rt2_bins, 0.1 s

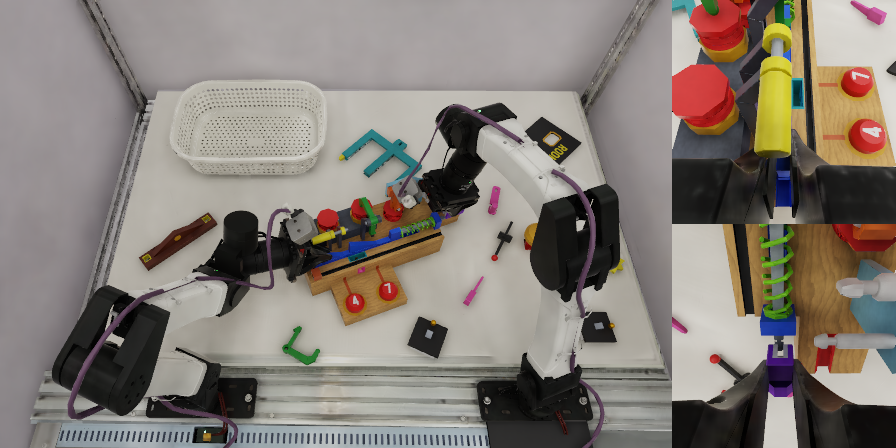R 352 -169 108, -8 23 -97, 93 36 1, 20. L 253 78 101, 35 -90 -25, -93 -37 1, 9. Camera -182 46 958, 50 1 -86, 1 -100 -1

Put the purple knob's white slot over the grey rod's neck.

0 128 128 127 128 128 128 243 128 128 128 128 128 128 244
